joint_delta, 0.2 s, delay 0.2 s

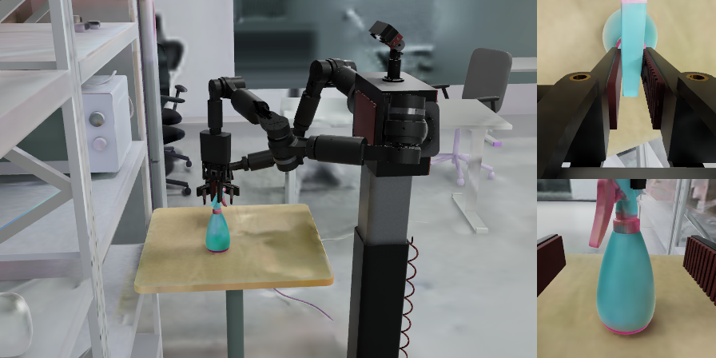R joints -78 84 111 -65 104 89 -102, 493 -86 139, 4 100 -8, 100 -4 1, 84. L joints -6 100 -39 -34 -68 99 54, 498 -4 190, 1 -1 -100, -87 49 -2, 15. Camera 519 1774 898, -10 -93 -34, -99 11 0

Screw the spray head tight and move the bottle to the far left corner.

R499500500499500500501502 L488496497494495515488497
